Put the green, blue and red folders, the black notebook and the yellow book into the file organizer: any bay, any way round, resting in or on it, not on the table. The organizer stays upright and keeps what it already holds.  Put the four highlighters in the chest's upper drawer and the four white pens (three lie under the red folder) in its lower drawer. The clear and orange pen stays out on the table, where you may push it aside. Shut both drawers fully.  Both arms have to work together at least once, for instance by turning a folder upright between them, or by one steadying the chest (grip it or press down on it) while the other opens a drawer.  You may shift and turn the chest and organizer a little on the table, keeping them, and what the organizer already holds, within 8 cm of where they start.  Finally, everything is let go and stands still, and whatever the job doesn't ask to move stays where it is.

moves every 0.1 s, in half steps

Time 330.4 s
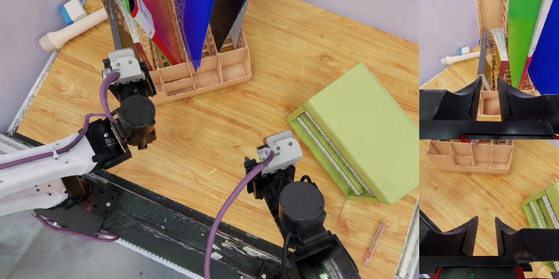C581 R523640265471552580594500534037 L454639317474508596597505526031

L501476501505496493500
L501476501505496493500
L500482500504498496500
L500492500
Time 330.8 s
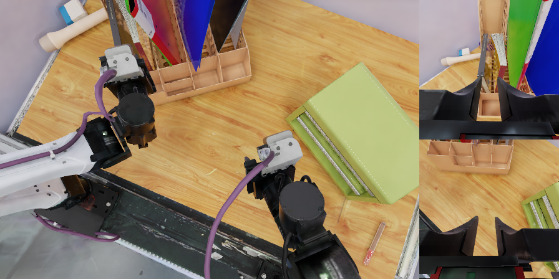C581 R523640265471552580594500534037 L454636318473507596596501527031

hold
hold
hold
hold
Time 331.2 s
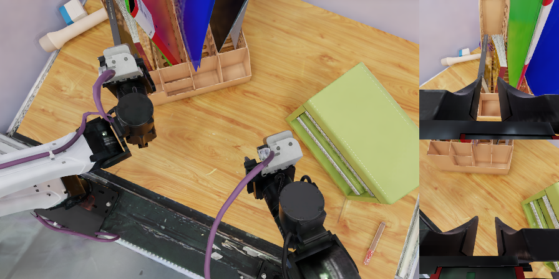C581 R523640265471552580594500534037 L454635318472506596596500528031

hold
L499506499
L499506499
L499508499
